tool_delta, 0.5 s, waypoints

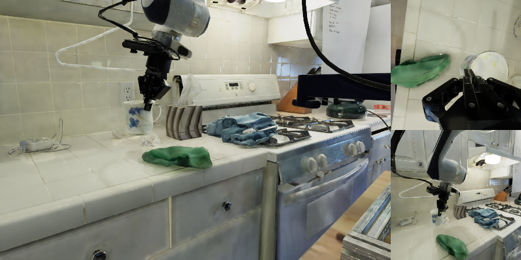R -146 93 797, -29 96 -7, -74 -17 65, 6. Camera 249, 0 20 98, 100 0 0

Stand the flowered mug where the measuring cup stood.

R363469477497501506494
